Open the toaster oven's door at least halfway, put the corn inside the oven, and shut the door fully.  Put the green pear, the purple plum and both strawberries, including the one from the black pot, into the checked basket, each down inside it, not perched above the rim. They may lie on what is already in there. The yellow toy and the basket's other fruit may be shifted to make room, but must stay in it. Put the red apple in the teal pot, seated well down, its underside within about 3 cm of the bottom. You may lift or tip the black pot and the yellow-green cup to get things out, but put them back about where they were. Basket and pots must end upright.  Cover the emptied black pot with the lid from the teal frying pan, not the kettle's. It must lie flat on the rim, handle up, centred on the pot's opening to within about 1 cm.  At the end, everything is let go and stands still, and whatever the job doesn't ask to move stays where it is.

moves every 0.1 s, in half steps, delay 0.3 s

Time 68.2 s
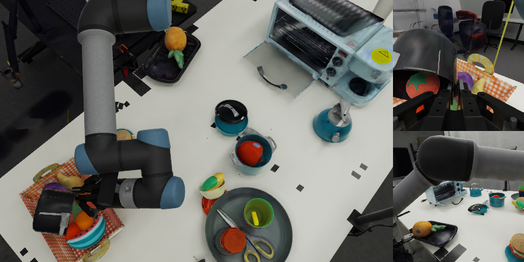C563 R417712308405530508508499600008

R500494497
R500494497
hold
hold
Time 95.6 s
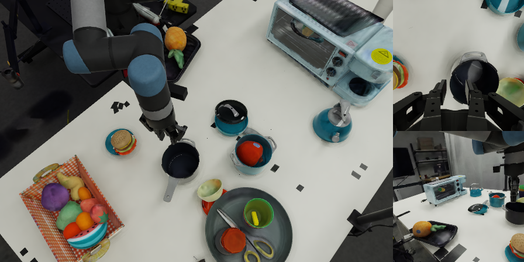C563 R478709345507600497592492462030

R489512493
R492508496
R493506498
R496504501
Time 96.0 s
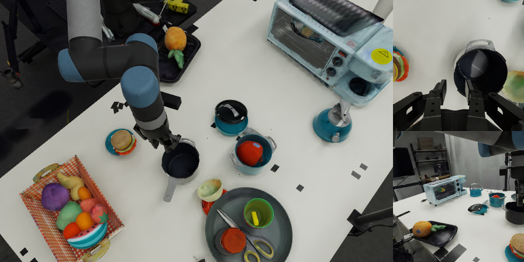C563 R476711342506600497592493462030

R498502501
hold
hold
hold
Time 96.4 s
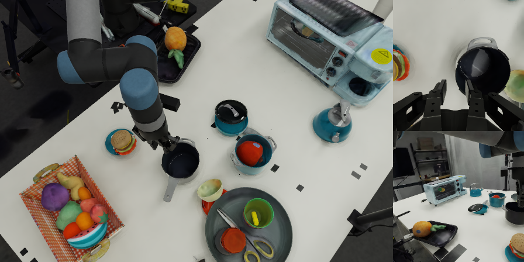C563 R475712341506600497592493462030

hold
R505528503
R509554505
R511572507
R511582507
R508580506
R507576505
R505558503
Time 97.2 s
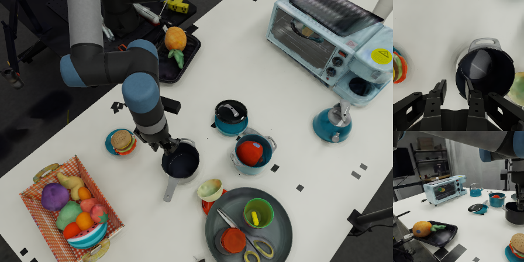C563 R475718342506600497592494462030

R504540502
R503524503
R503512503
R503508503502500499470
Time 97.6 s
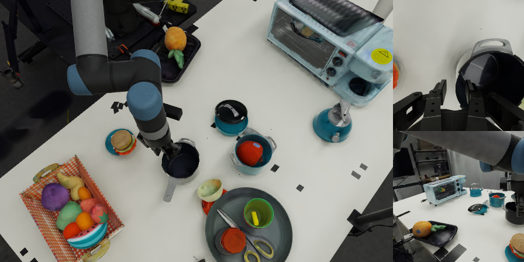C563 R476726342506600497592494462030

R503504503502500499470
R501502502502500499470
hold
R500500500500500500482
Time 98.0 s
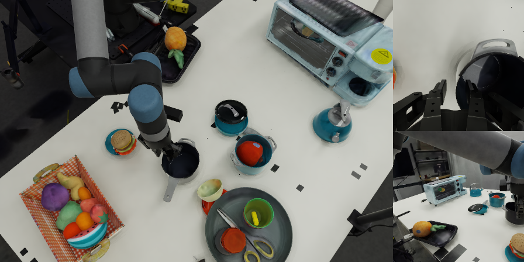C563 R476727342506600497592494462030

R500498500500500500494
R500498500500500500494
R500498500500500500494
hold
